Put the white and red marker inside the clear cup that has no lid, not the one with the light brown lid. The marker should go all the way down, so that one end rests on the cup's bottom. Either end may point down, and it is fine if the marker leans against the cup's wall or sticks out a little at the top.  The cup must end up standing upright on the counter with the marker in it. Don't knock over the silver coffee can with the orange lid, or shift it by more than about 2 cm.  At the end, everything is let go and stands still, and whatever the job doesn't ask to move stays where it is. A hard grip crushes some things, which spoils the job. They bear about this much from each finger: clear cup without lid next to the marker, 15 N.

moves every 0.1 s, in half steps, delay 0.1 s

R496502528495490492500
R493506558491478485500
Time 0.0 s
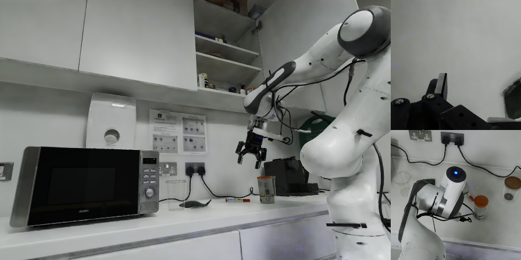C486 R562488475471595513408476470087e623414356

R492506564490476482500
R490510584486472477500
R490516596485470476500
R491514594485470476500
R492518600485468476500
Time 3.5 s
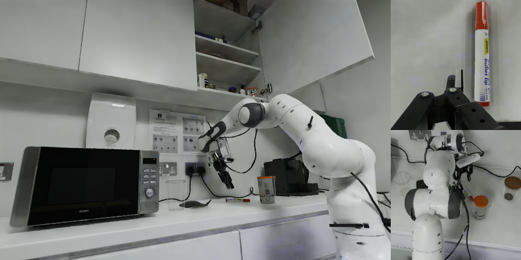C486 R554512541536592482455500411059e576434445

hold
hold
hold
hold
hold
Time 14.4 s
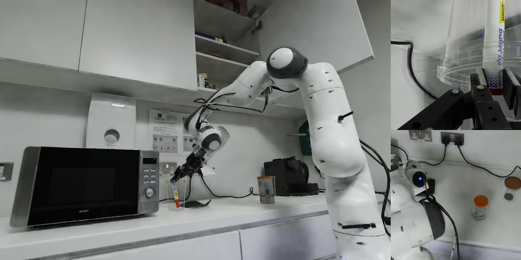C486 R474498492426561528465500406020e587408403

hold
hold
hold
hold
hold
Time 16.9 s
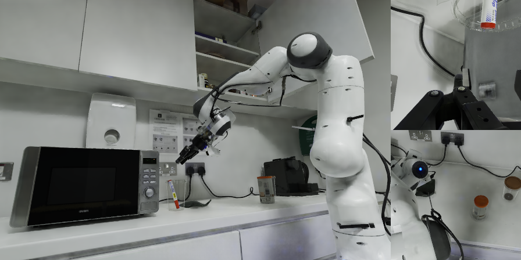C486 R483476490427561530464502407051e600405390

R507508486496496499532
R504510491496496499523
R500506493496496499514
R501502496497496501506
hold
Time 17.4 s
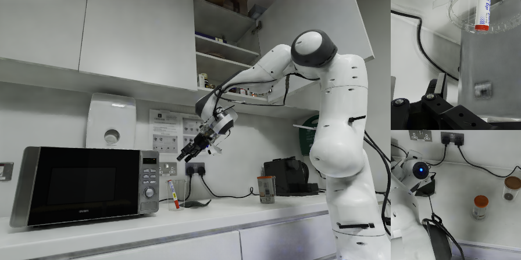C486 R484476488427562529464501407087e602405388

hold
R502496501
R500496500
R500496500
hold
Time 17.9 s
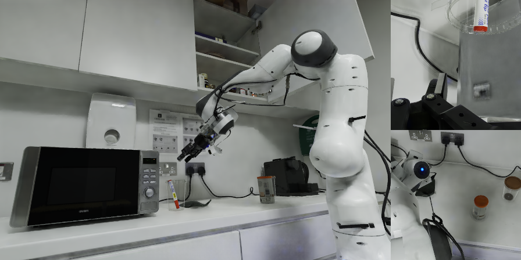C486 R484476488426562528465500406087e602405388

hold
hold
hold
hold
hold
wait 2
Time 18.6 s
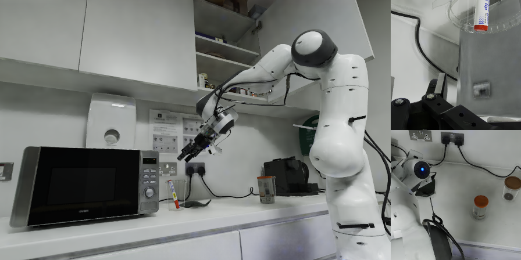C486 R485476488426562528465501406087e603405388

hold
hold
hold
hold
hold
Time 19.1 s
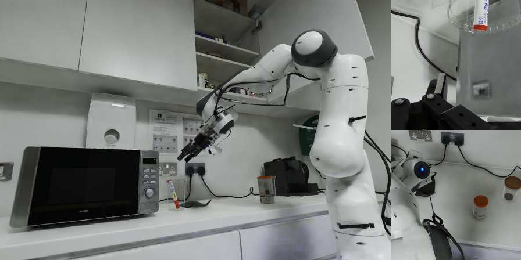C486 R484476488426562528466501406087e603405388

hold
hold
hold
hold
hold
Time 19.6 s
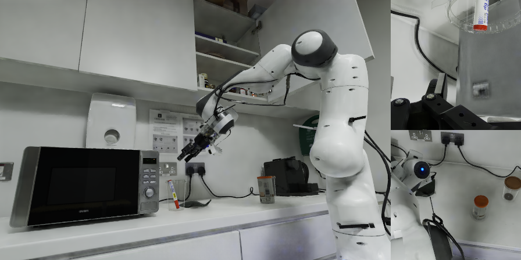C486 R484476488426562528466501406087e603405388

done
